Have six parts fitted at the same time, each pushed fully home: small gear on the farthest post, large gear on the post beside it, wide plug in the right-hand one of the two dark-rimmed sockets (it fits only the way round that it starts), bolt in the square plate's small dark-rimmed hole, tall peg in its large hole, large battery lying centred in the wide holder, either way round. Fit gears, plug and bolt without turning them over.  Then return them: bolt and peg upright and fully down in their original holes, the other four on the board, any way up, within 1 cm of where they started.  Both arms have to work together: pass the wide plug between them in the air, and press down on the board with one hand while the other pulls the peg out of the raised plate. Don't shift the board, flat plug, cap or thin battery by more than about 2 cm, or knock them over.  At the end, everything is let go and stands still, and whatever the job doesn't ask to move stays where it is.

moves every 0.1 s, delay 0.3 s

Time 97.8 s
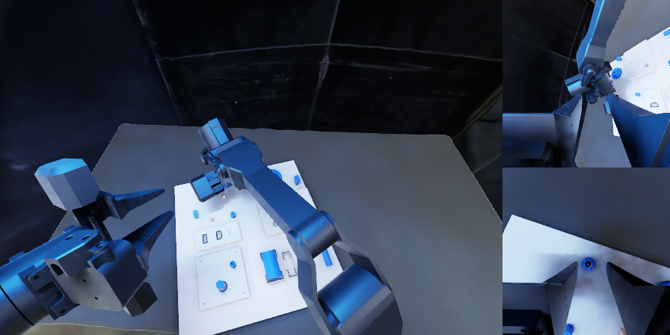C555 R474631330475587542585500553036 L467565283552539576517582446032

R499498500
hold
hold
hold
hold
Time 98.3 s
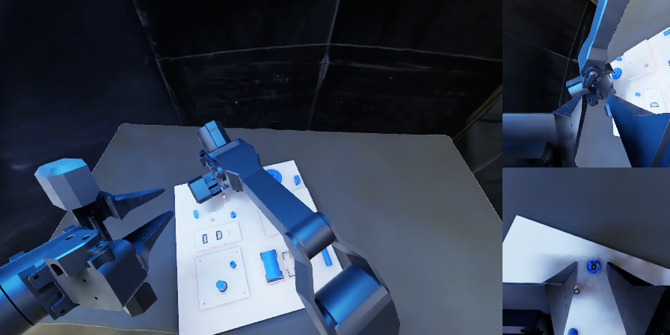C555 R474631331474587542585500553036 L467565283552539576517582446032

R500505500
R500509501
R500511501
R500510501
R501508500
R500504500
R500503500501501500465
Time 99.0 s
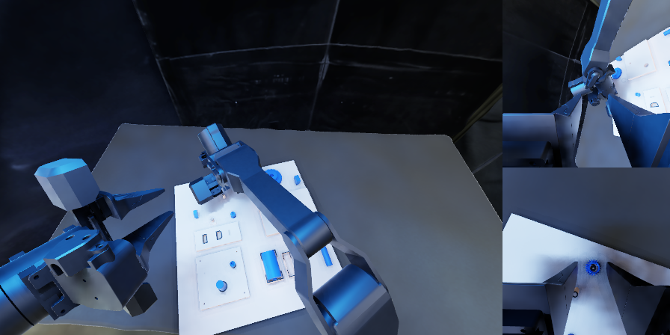C555 R474634331474587542585500552036 L467565283552539576517582446032

R499501500501501500465
R500501500500500500480
R500502499499500500489
R500501500500500500489
R500501500500500500489
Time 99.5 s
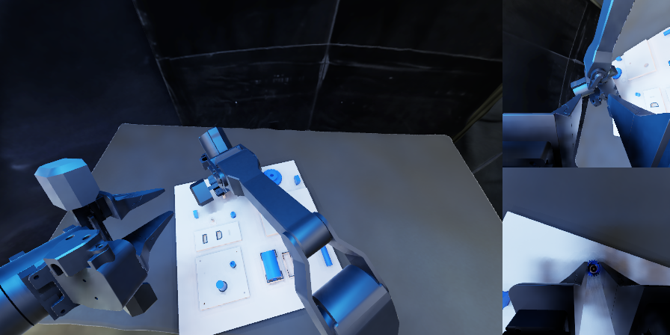C555 R474635331474586543585500552012 L467565283552539576517582446032

R501495500
R500489500
R500486499
R500485500
R501484500
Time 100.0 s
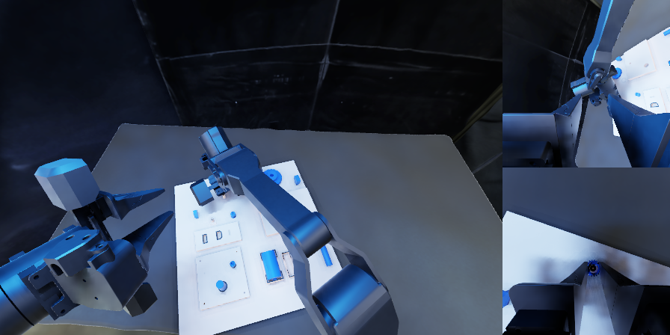C555 R474635331474587543585500552012 L467565283552539576517582446032

R503483499
R511482498500502500490
R519483498500503500490
R514490499
R504497500
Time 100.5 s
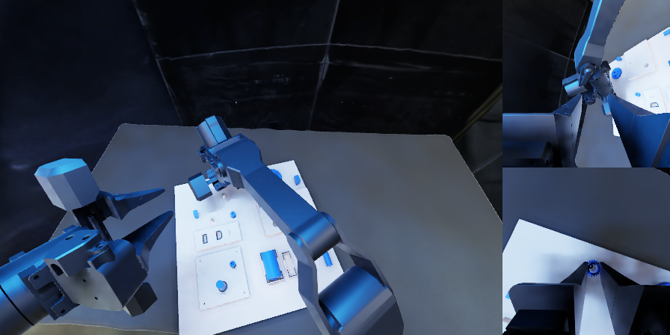C555 R475628331474587543585500552012 L467565283552539576517582446032

R498499500
hold
hold
hold
R503501500
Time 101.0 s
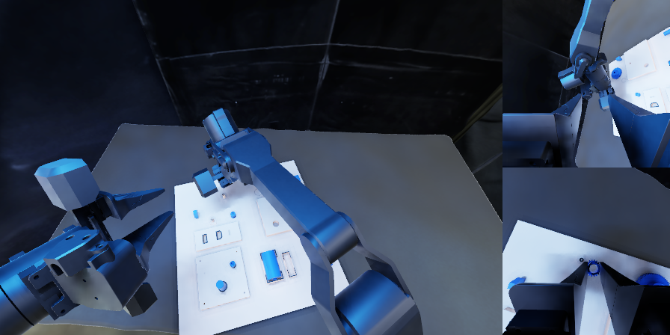C555 R480624331476587543587500550012 L467565283552539576517582446032

R509505499500502500490
R518509498500503500490
R525512496500504500490
R529514493500504500490
R530514491500505500490
R529514490500504500490
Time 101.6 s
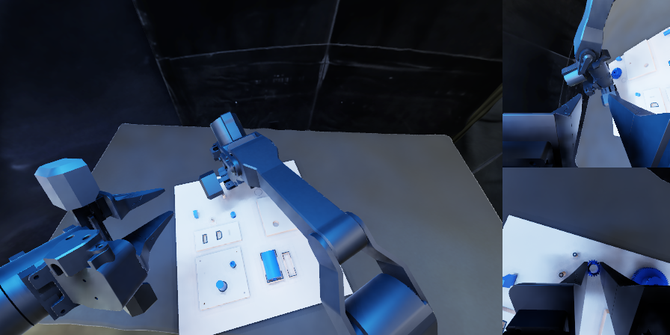C555 R483626330476587544588500548012 L467565283552539576517582446032

R523511490500504500490
R514506493
R506502497
hold
hold
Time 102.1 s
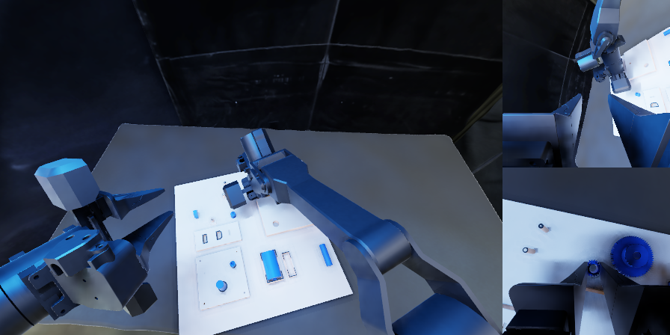C555 R498632325480587545591500541012 L467565283552539576517582446032

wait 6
R500505500
R501511500
R501509501
R500506500
hold
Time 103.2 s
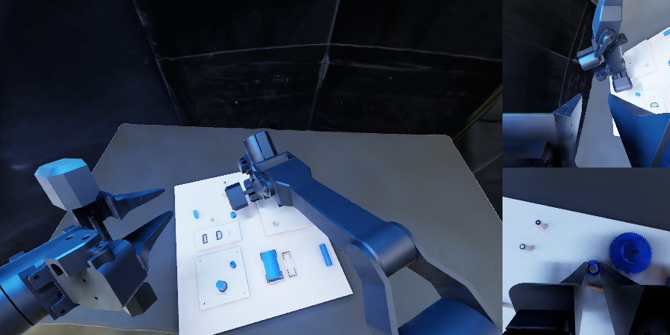C555 R499633325480587546591500541012 L467565283552539576517582446032

R500502500
R500502499500500500517
R500501499500500500517
R500501499500500500516
hold
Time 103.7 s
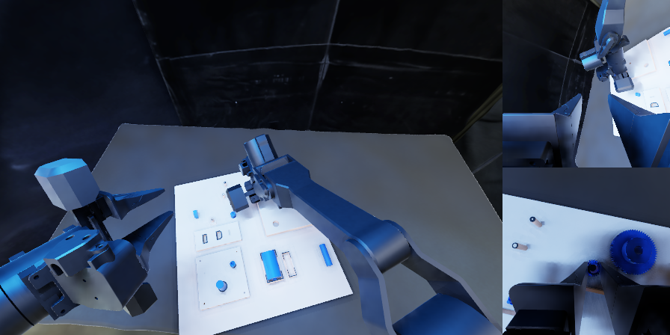C555 R499635325480587546591500540012 L467565283552539576517582446032

hold
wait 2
R498490497
R498480495499499499500
R493476488498497499500
R489478483497496499500
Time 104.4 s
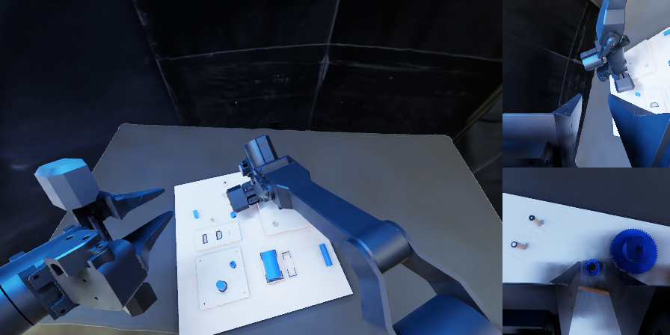C555 R499636325480587546591500541028 L467565283552539576517582446032

R492489487497497499500
R498496496
hold
hold
hold
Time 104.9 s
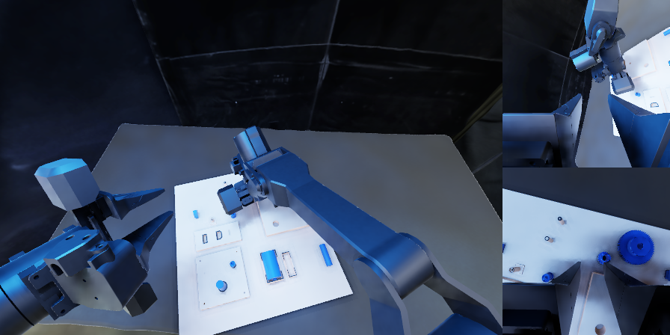C555 R496627319480589542590500544028 L467565283552539576517582446032

hold
R493502487498498499500
R477506453491491495500
R465508414485483491500
R467507393482479487500
R481505399484480487500
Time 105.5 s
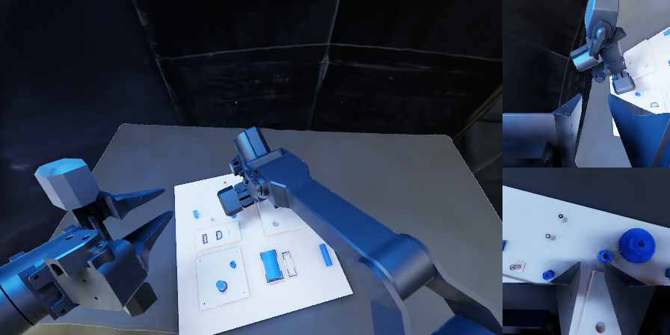C555 R494627316480590539588500547028 L467565283552539576517582446033

R493502432490487491500
R499501470496495496500
R501499495
hold
hold
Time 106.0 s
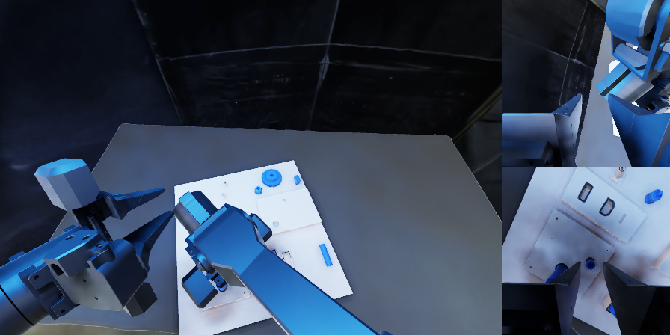C555 R482629274489599511571500570028 L467565283552539576517582446033

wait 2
R500506500
R500512500
R500510499
R500509500
R500510500
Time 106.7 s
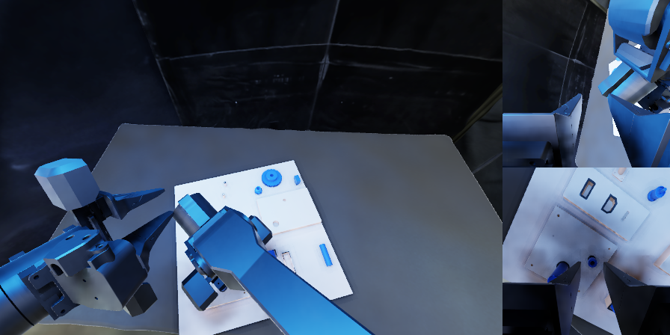C555 R483629274489599511571500570028 L467565283552539576517582446033

R500508500
R500504500
R500502500
R500502500499500500473
R500501500499500500473
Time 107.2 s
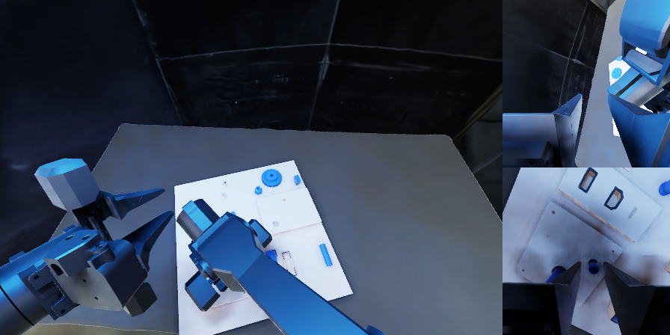C555 R483635274489599511571500570028 L467565283552539576517582446033

R500501500500499500488
R500501500500500500492
R500501499500500500492
R500501499500500500492
R501495500
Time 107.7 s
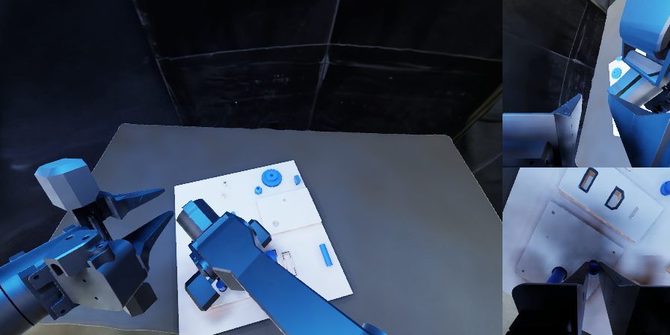C555 R482635274489599511571500570009 L467565283552539576517582446033

R501490500
R500486500
R500485500
R502487506500502500492
R502492507
R501497504
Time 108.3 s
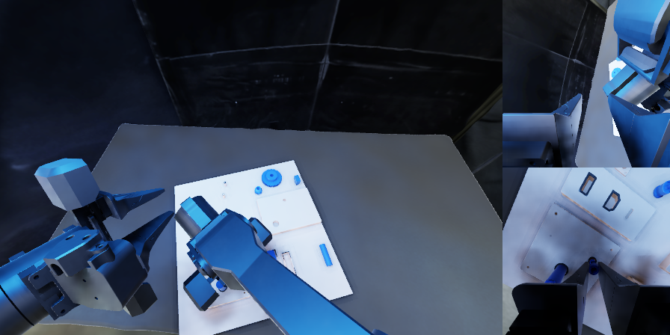C555 R483632274490599511571500570009 L467565283552539576517582446033

hold
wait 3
R502499506500501500492
R507498520499505499492
R517496539498510499492
R528496553498515498492
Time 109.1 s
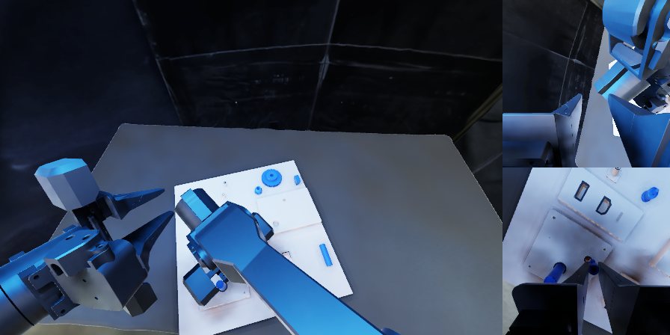C555 R483629276490599511573500569009 L467565283552539576517582446033

R539497560497518498492
R548498561497519498492
R554500556497519499492
R552501547497516499492
R543502533497513499492
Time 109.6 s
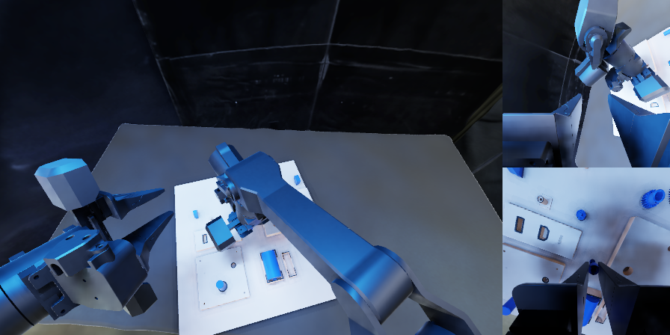C555 R497628298495599509586500551009 L467565283552539576517582446033

R528502519498508499492
R511501507499503500492
R501500502
hold
hold
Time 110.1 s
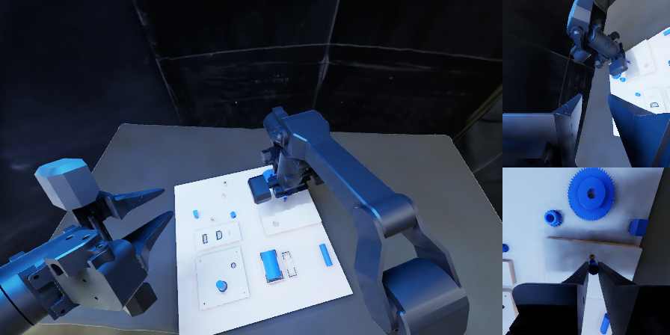C555 R517629315498600505595500531009 L467565283552539576517582446033

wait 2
R500501500
R500504499
R500505499
R500505500
R500504500
R500503499
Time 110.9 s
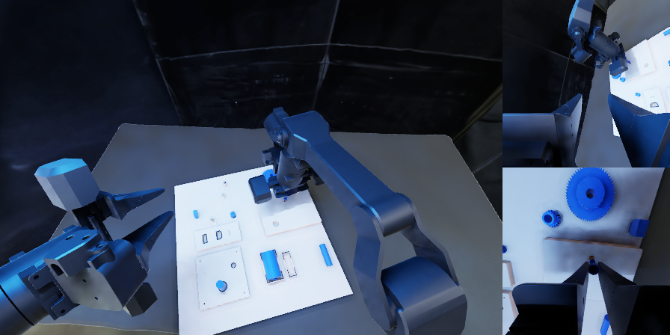C555 R517629315498600505595500530009 L467565283552539576517582446033

R500503500
R500502501
R500503501
R500503501
R499503500503500501492
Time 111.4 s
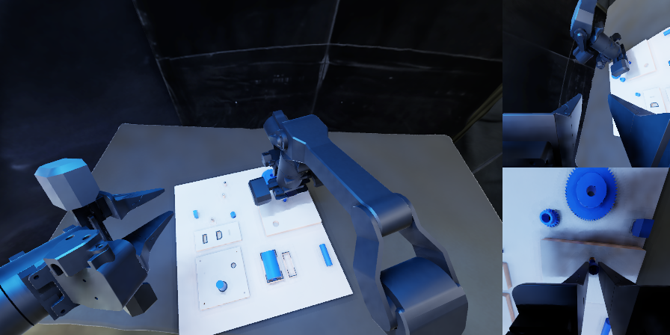C555 R517631315498600505595500531009 L467565283552539576517582446033

R500504500505500502492
R501504499505500502492
R501504499505500501492
R500504499505500501492
R500504499504500501492
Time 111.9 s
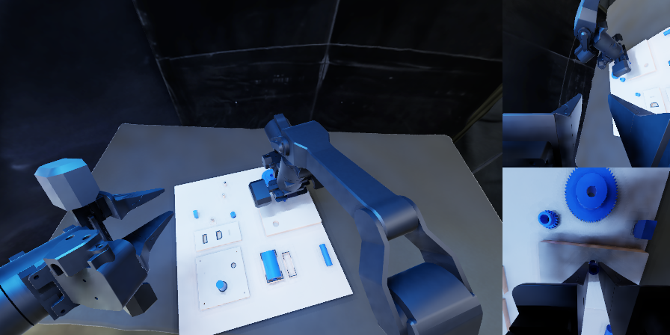C555 R517633316497600509595500531009 L467565283552539576517582446033

R500503500
R500504500
R500504500
R500504500
R500503500
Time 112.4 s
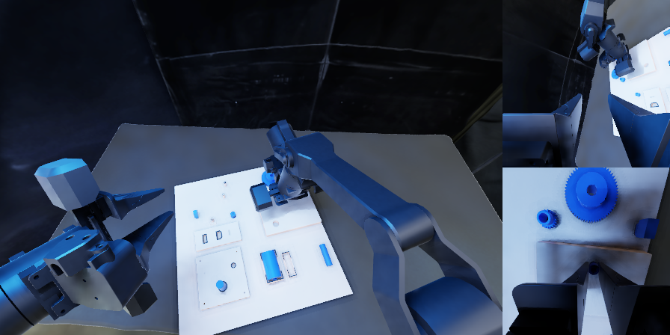C555 R517634315495599516595500531009 L467565283552539576517582446033

R500503499
R500503499
R500503499
R500503499
R500502499
R500502499
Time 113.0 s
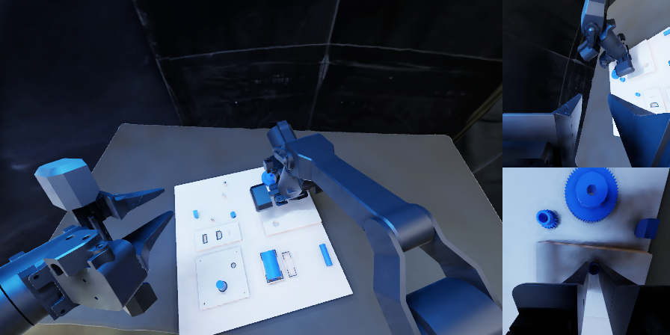C555 R517635315495599516595500531009 L467565283552539576517582446033

R500502500
R500501500
R500500500
R500500500500500500516
R500500500500500500516
R500500500500500500515
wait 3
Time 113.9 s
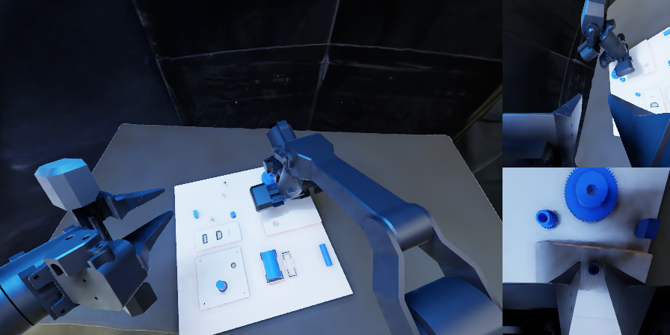C555 R517635315495599516595500531025 L467565283552539576517582446033

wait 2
R498489498
R496477496500499500500
R488472490500496500512
R482475486500495500512
R487487490499496500505
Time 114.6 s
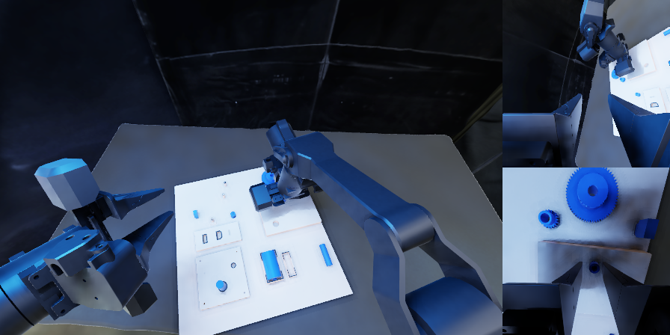C555 R517634315495599516595500531024 L467565283552539576517582446033

R496495498
hold
hold
hold
hold
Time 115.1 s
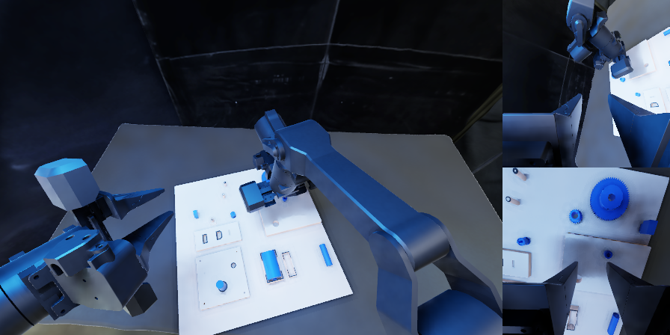C555 R512624311494599515593500536036 L467565283552539576517582446033

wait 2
L494500503500498500500
L479500510500492500500
L458500518500484500500
L440500520500478500500
L427500518500473500500
L421500512500471500500
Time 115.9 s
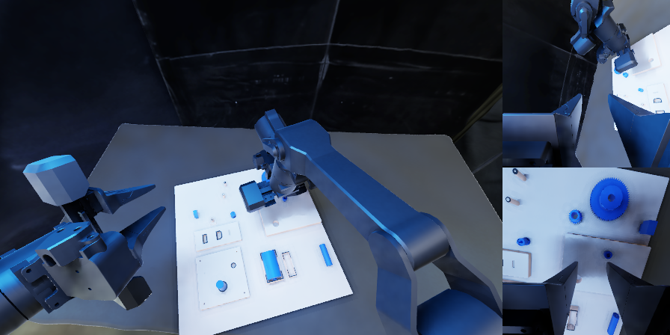C555 R512624311494599515593500536036 L461565285546539580521582448033

L421500504500472500500
L429500497500475500500
L444500493500480500500
L467500494500488500500
L487501498500495500500
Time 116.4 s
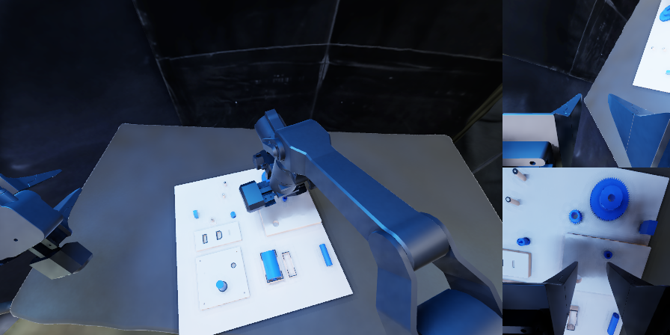C555 R512624311494599515593500536036 L427565292509539592541582461033

L498500500
hold
hold
hold
hold
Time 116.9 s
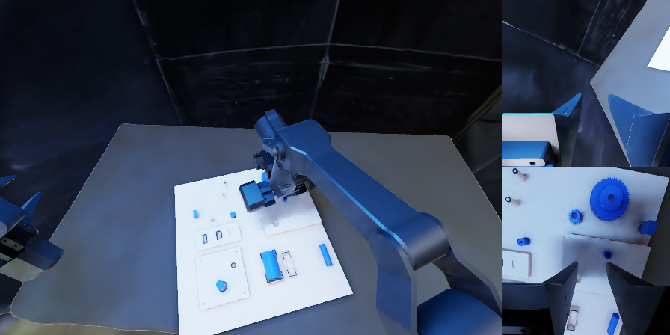C555 R512624311494599515593500536036 L412565290491539592548582470033

hold
R493500494500498500500
R476499479500493500500
R455499458499486499500
R441498438498479499500
R440498425498476499500
R448500419499476498500
R460501422499478498500
R474502436499482499500
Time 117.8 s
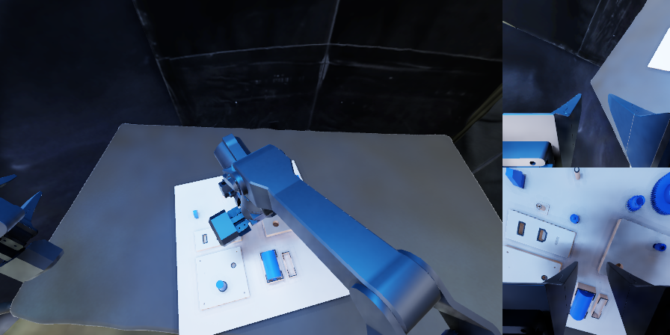C555 R493624293492599512583500556036 L412565290491539592548582470033

R487501461499489499500
R495501484500496500500
R500499498
R501500500
hold
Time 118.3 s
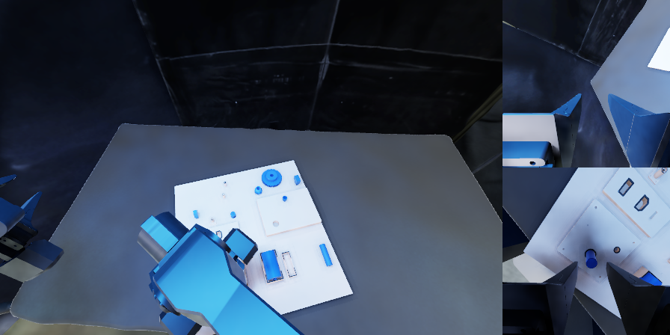C555 R477624263491599507562500578036 L412565290491539592548582470033

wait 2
R501506500
R500512500
R500511500500500499500
R500510501
R500510501
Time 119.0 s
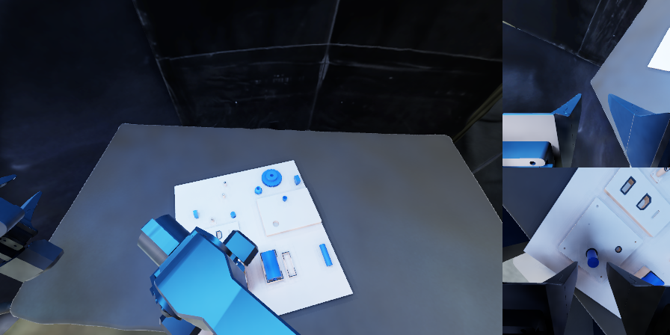C555 R477624263491599508562500578036 L412565290491539592548582470033

R500512500
R500512500
R500512500
R500511500
R500508500
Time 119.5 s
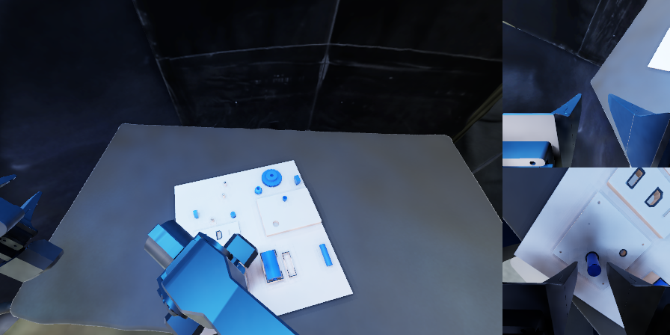C555 R477630263491599508562500578036 L412565290491539592548582470033

R500505500
R500502500500499500465
R500501500500499500465
R500500501500500500480
R500500500500500500489
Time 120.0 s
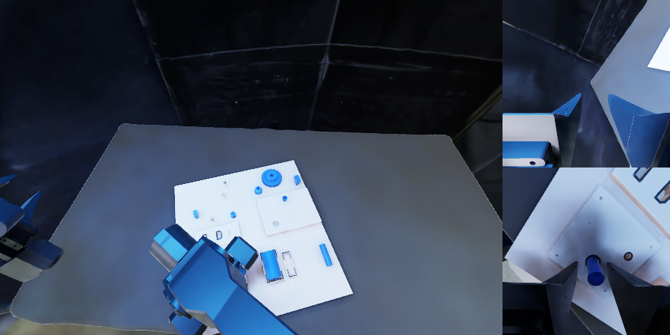C555 R477634263491599508562500578028 L412565290491539592548583470033

R500500500500500500489
R500500500500500500489
R500495500
R500490500
R500487500
R501487500
R505483507499503499490
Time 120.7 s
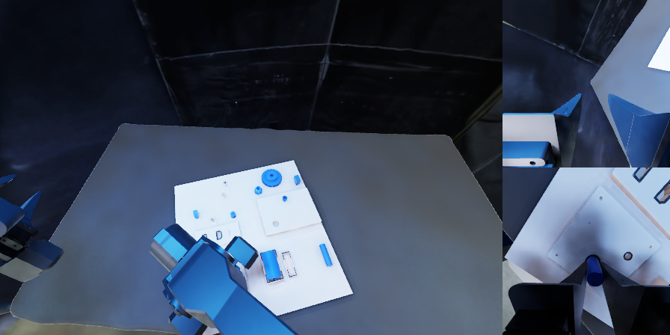C555 R477633263491599508562499578012 L412565290491539592548583470033

R508480515499505499490
R510480518500506499490
R510483517500505499490
R505490510
R502497503
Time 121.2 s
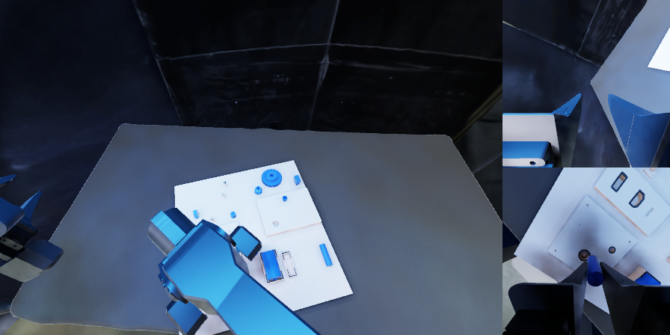C555 R479625267492599507565499576012 L412565290491539592548583470033

hold
hold
hold
hold
R507502510499504500490
